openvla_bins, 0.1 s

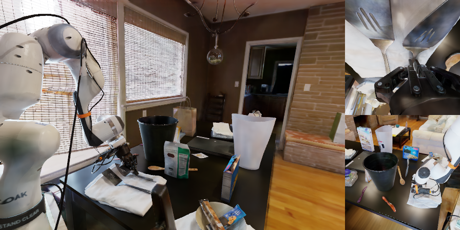R -196 309 893, 49 87 2, 30 -19 93, 12. Camera 534, 3 -98 -20

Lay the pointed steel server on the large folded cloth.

128 128 128 127 128 127 78
